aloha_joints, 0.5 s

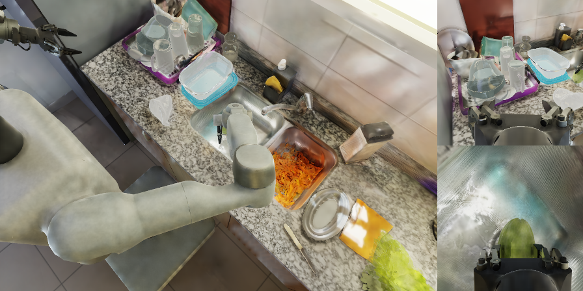R joints 19 61 -91 73 5 -4 -35, 583 -80 82, 25 23 -94, 68 65 34, 55. L joints 133 -48 -113 -122 -51 34 48, 304 456 438, 76 -30 -57, -38 -92 -3, 89. Camera 135 -425 1123, 30 29 -91, 69 -72 0
[2.323, -0.834, -1.966, -2.136, -0.892, 0.593, 0.843, 1.00, 0.335, 1.067, -1.592, 1.277, 0.083, -0.070, -0.605, 0.62]

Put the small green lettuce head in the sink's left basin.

[2.323, -0.834, -1.966, -2.136, -0.892, 0.593, 0.843, 1.00, 0.277, 1.108, -1.599, 1.199, 0.075, -0.049, -0.574, 0.54]
